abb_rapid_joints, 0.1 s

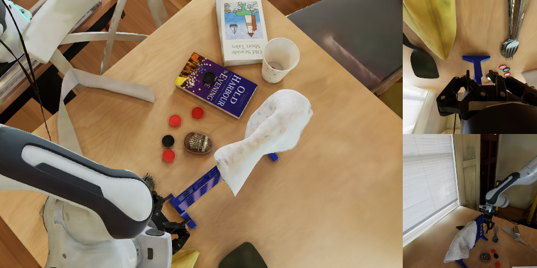R joints -42 44 30 -109 23 141 -116, 612 -39 73, 10 56 -82, -98 18 1, 61. Camera 687 -45 941, -16 20 -97, 77 64 0
MoveAbsJ [-41.6,44.1,29.7,-108.9,23.0,141.2,-116.1], vmax, fine, tool0;
g_MoveTo 60.8;

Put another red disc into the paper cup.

MoveAbsJ [-41.7,44.3,29.6,-108.7,23.2,141.2,-116.1], vmax, fine, tool0;
g_MoveTo 59.8;
